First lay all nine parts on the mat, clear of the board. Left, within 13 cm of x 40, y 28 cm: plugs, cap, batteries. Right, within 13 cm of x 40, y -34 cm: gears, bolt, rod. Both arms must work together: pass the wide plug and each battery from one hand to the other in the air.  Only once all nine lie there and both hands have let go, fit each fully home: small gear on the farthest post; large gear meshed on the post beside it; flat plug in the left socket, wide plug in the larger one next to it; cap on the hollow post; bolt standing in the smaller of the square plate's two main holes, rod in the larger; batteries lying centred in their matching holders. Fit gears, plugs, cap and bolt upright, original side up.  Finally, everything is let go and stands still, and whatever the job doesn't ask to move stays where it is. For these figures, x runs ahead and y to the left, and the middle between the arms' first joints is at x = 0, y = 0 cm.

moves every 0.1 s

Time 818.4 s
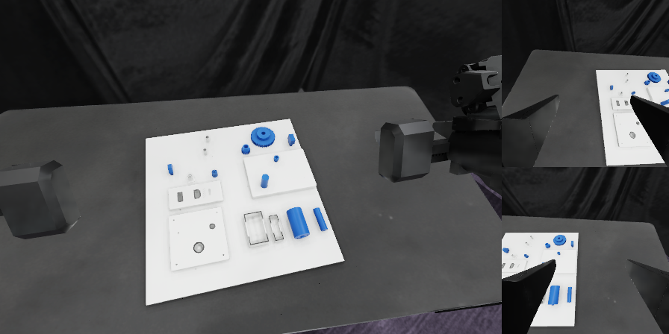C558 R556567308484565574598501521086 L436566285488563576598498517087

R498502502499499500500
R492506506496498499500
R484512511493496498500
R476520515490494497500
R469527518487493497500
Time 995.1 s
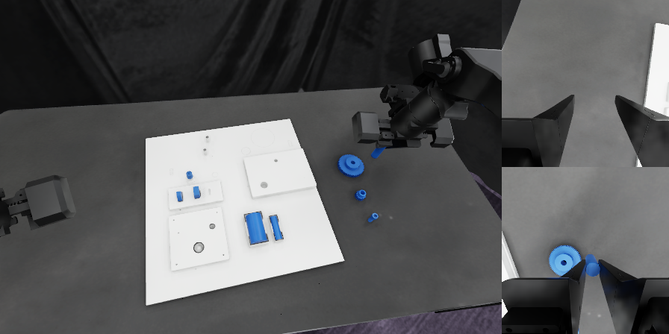C558 R578616338500598522600501496013 L414602287484590540593500538050

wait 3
R495500500500499500500
R479501500500495500500
R458500499500490500500
R437502495499485500500
R422501489500481500500
R409502480500478500500
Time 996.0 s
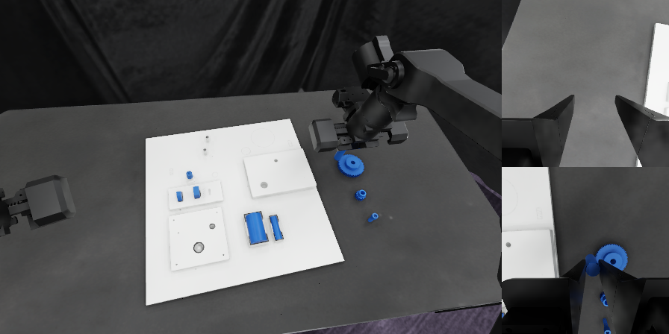C558 R550617335495598521598500520013 L414602287484590540593500538050

R402502470500476500500
R401502460501474500500
R402502449501473500500
R408502441500473500500
R418501435500475500500
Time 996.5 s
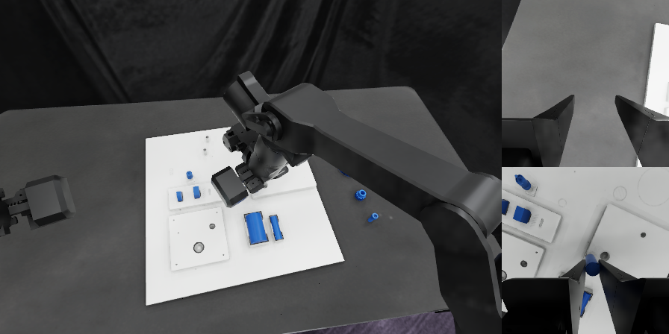C558 R505618314487598518581500558013 L414602287484590540593500538050

R430502434500477500500
R442501437500480501500
R456501446500483501500
R469500458500487500500
R482501474500492500500
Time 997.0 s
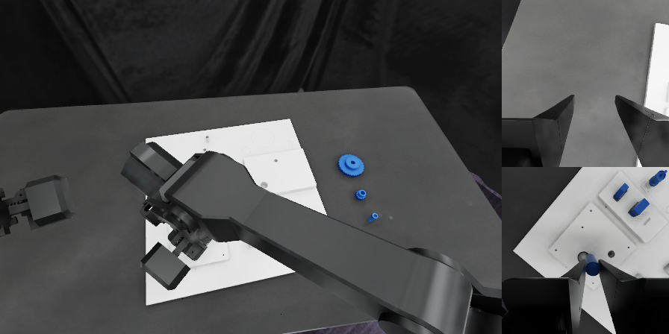C558 R479618285482597513558500582013 L414602287484590540593500538050

R494500490
hold
hold
hold
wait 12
R500502500
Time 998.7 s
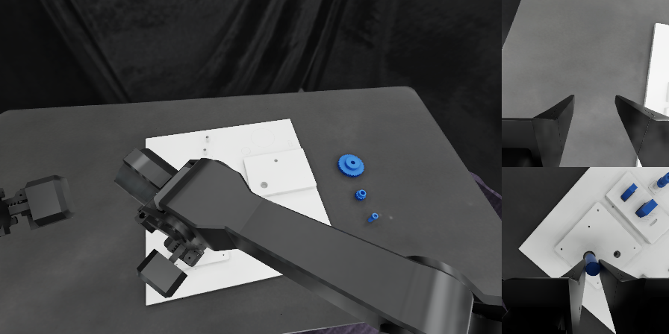C558 R477619283481597513556500583013 L414602287484590540593500538050

R500503500
R500505499
R500505500
R500504499
R499503499
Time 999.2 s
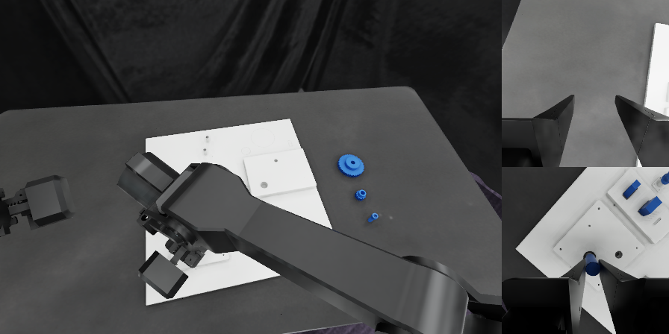C558 R477620282481597513556500583013 L414602287484590540593500538050

R499503500
R500504500
R500504500
R500502499
R501502500
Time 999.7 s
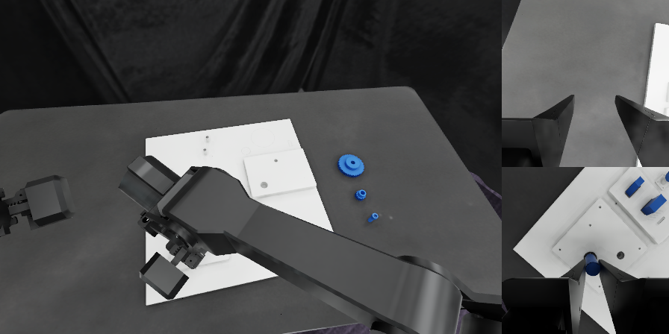C558 R477622282481597513556500583013 L414602287484590540593500538050

R500503500
R500505500
R500504500
R500504500
R500503500
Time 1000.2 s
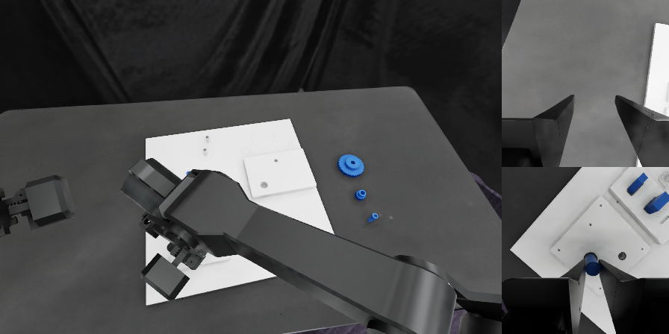C558 R477623282481597513556500583013 L414602287484590540593500538050

R500503500
R499503500
R500502500
R500504499
R500500500
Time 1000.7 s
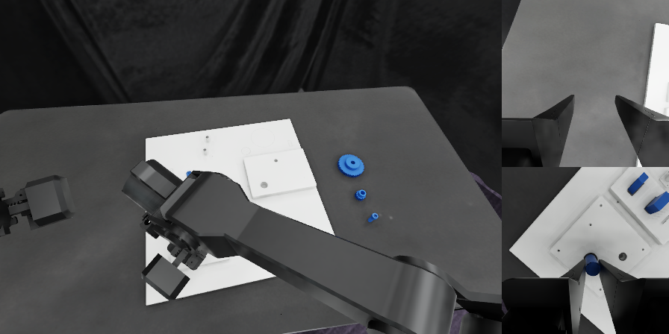C558 R477624282481597513556500583013 L414602287484590540593500538050

R500500500
hold
hold
hold
R500501500500500500521
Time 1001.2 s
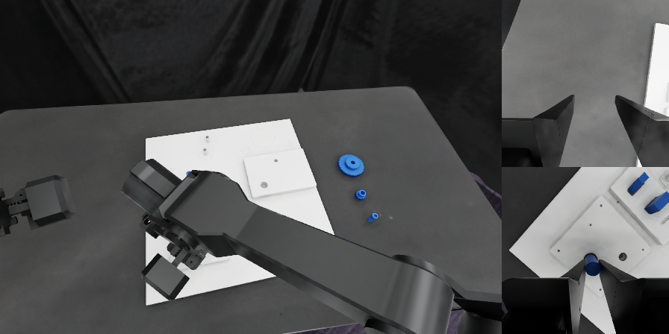C558 R477624282481597513556500583016 L414602287484590540593500538050

R500500500500500501521
R500501499500500500514
hold
hold
hold
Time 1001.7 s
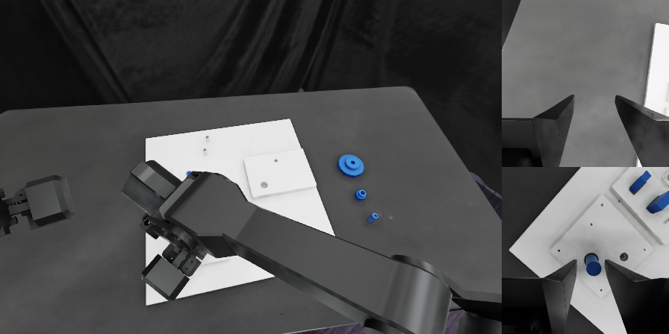C558 R477624282481597513555500583034 L414602287484590540593500538050

hold
R501488500
R501478500
R514470512500504501500
R529469523500508501500
R523482518500507500500
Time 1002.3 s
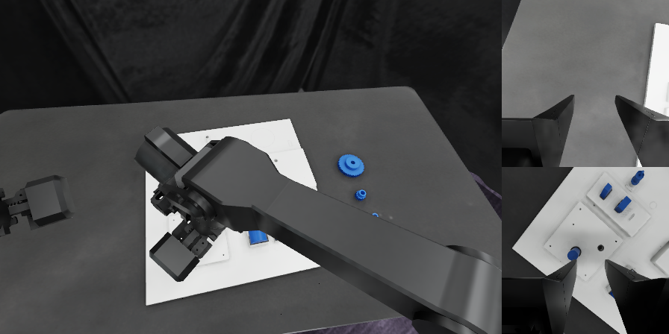C558 R483614287481597514560501580034 L414602287484590540593500538050

R507494505
R498500498
hold
hold
hold
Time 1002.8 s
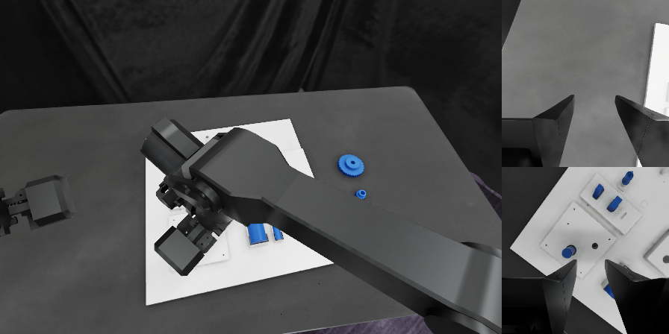C558 R485613288482597514562500578034 L414602287484590540593500538050

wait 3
R505501503500501500500
R521502515500506500500
R543504527500513500500
R565505536500519500500
R581507537500523499500
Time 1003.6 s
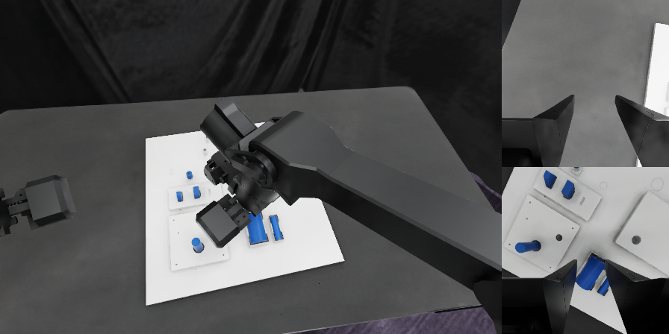C558 R504614299485597517576500565034 L414602287484590540593500538050

R594510531500525499500
R601512522499527499500
R601514509499528500500
R595514498500527500500
R583514489500524500500
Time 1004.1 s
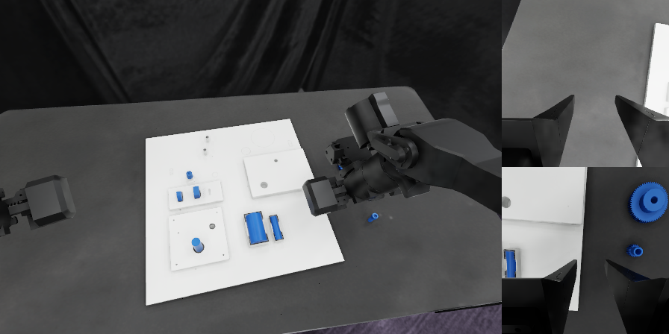C558 R552620306495598521597500524034 L414602287484590540593500538050

R568513484499520499500
R550510484499516500500
R529506489500510500500
R511502496500504500500
R502500499
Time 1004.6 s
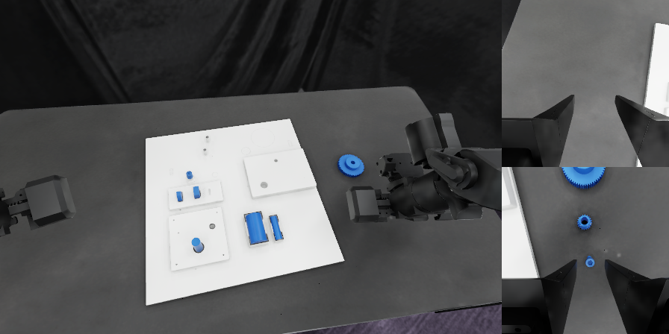C558 R570623301499598521600500505034 L414602287484590540593500538050

hold
hold
hold
R500506500
R500512499
R500511498
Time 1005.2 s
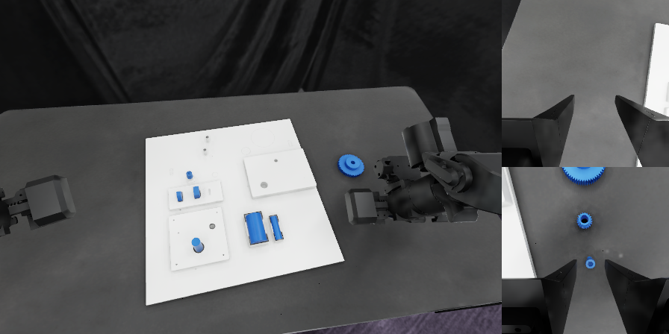C558 R570626300499598521600500505034 L414602287484590540593500538050

R500508499
R500507500
R500507500
R500504500
R500502499500500500472
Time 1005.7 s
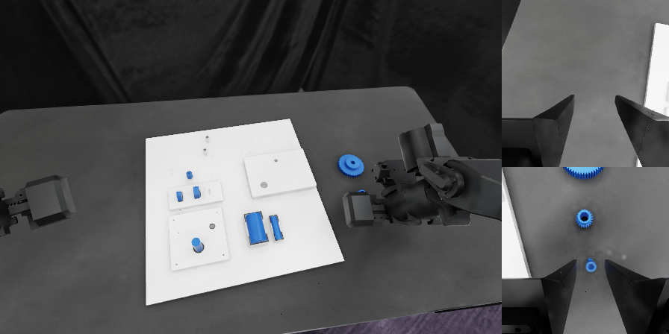C558 R570629300499598521600500505027 L414602287484590540593500538050

R500501500500500500473
R500501500500500500487
hold
hold
hold
R500494500
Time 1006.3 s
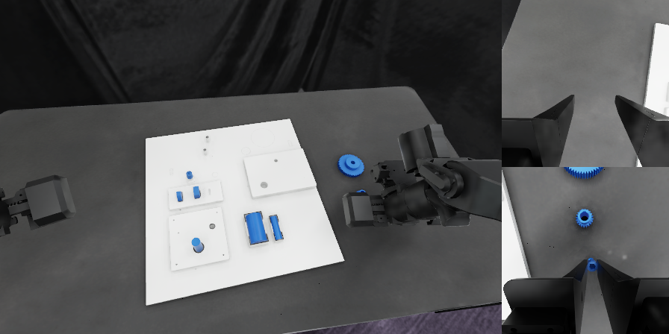C558 R570629300499598521600500505009 L414602287484590540593500538050

R500488499
R487478506501496500500
R474472513501491500500
R480481510500493500500
R494494503
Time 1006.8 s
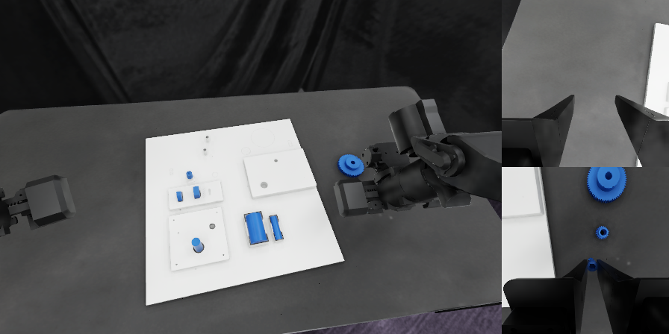C558 R563620303497598521599500512009 L414602287484590540593500538050

hold
hold
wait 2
R495498503501499500500
R479498508500494500500
R457496513500487500500
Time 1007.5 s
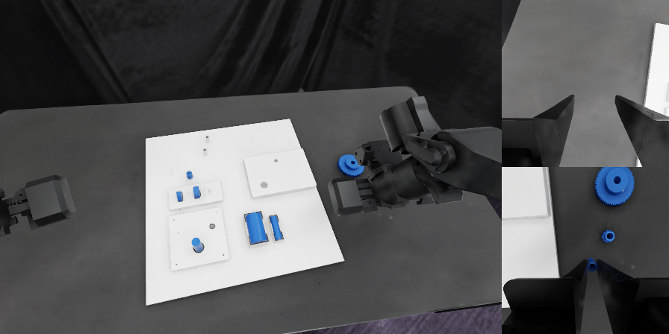C558 R558619305496598521598500518009 L414602287484590540593500538050

R436496515500481500500
R419497512500477500500
R406498504500475500500
R399500492500474500500
R399503480500475500500
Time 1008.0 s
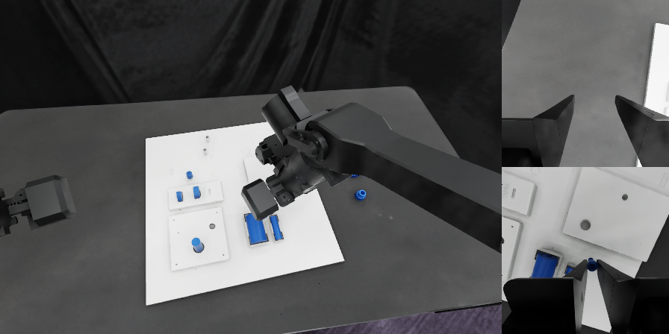C558 R519619308489598518585500552009 L414602287484590540593500538050

R406505472500476500500
R420505468500479500500
R440505469500484500500
R464503480501491500500
R486502492500496500500
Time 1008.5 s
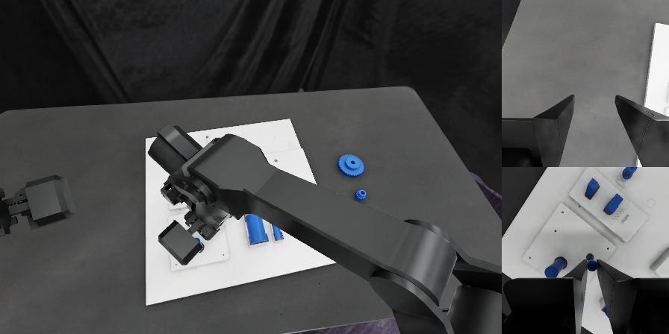C558 R483622293484598513564500577009 L414602287484590540593500538050

R498501500
hold
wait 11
R500501499
R500504498
R500504499
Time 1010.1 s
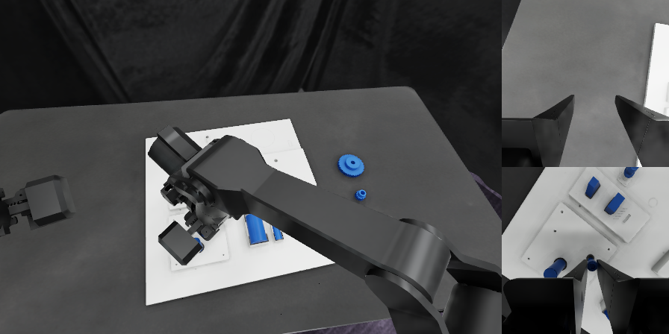C558 R483623293484598513564500577009 L414602287484590540593500538050

R500504500
R500504500
R501504500
R500504499
R500504500
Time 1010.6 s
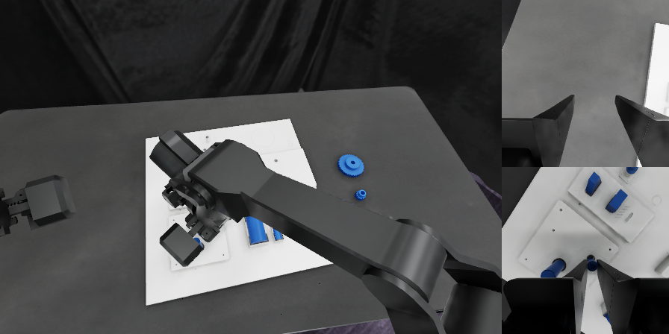C558 R483624293484598513564500577009 L414602287484590540593500538050

R500503501
R500503499
R500503500
R501503500
R501504500
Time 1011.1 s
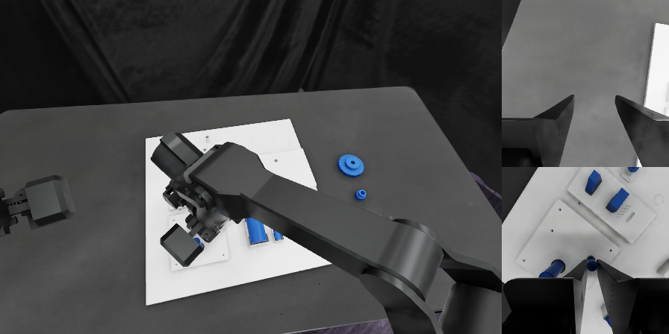C558 R483626293483598513564500577009 L414602287484590540593500538050

R500505501
R500504500
R500504500
R501503500
R500502500
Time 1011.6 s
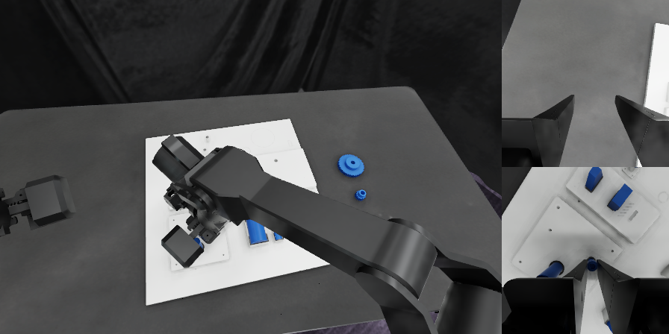C558 R483627293484598513564500577009 L414602287484590540593500538050

R501503500
R500502500
R500503500
hold
hold
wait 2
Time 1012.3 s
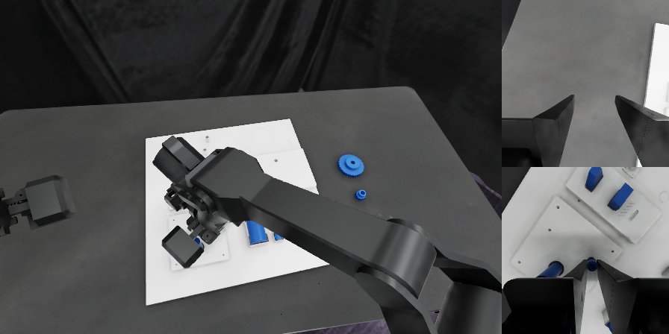C558 R483628293483598513564500577009 L414602287484590540593500538050

R500501500500500500521
R500501499500500499521
R500501500500500499514
hold
hold
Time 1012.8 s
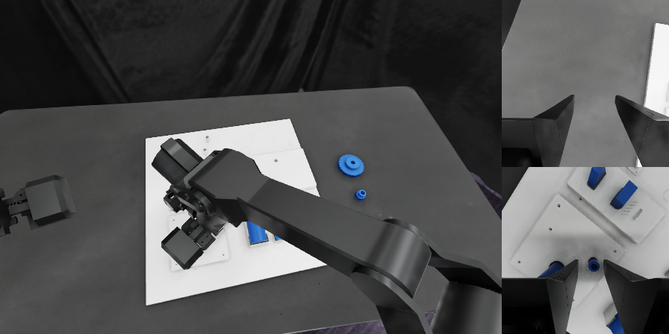C558 R483628293484598513564500577031 L414602287484590540593500538050

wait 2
R500493499
R500485500
R512476511502504503500
R525472524504508505500
R520483518503507503500
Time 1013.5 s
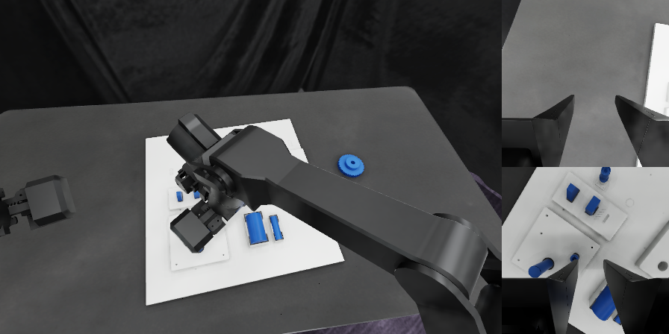C558 R489619299481597517569500572031 L414602287484590540593500538050

R506495505
R499502498
hold
hold
hold
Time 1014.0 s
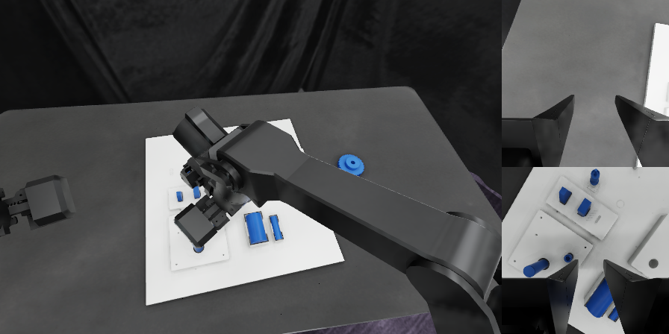C558 R490618299482597518569500572031 L414602287484590540593500538050

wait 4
R503500503501501501500
R511501510502503502500
R523502520504507504500
R536503527505511505500
R547504532507514506500
